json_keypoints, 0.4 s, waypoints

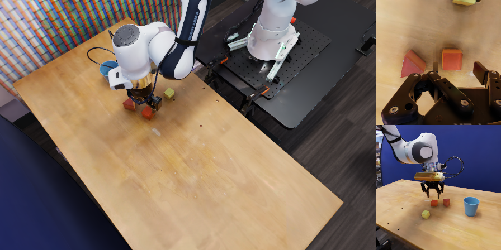R 548 -98 62, 0 0 -100, -27 96 0, 63. Camera 747 368 861, -29 -34 -89, -75 66 -1
{"arm": {"points": [547.6, -98.2, 181.9, 559.1, -138.4, 61.9, 536.3, -58.5, 61.8]}}

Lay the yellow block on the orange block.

{"arm": {"points": [514.2, -104.2, 192.6, 526.4, -157.0, 72.6, 502.2, -51.6, 72.6]}}
